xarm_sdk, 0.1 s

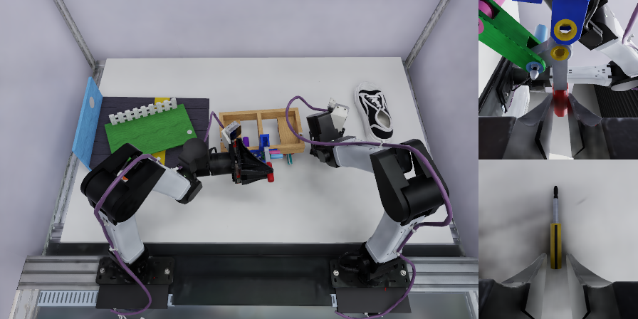R 375 -226 21, 66 -23 -71, -32 -95 0, 24. L 221 -39 168, 13 -99 -1, 11 1 99, 16. Camera -181 12 955, 48 2 -88, 1 -100 -2
right.set_servo_cartesian([375.0, -226.4, 21.5, 179.6, -44.6, -18.6])
right.set_gripper_position(239)
left.set_servo_cartesian([221.3, -38.7, 168.2, 90.6, 6.4, 7.7])
left.set_gripper_position(154)

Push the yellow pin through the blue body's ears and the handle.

right.set_servo_cartesian([375.2, -226.4, 21.6, 179.7, -44.6, -18.6])
right.set_gripper_position(205)
left.set_servo_cartesian([220.4, -38.5, 167.1, 90.6, 6.4, 6.8])
left.set_gripper_position(0)
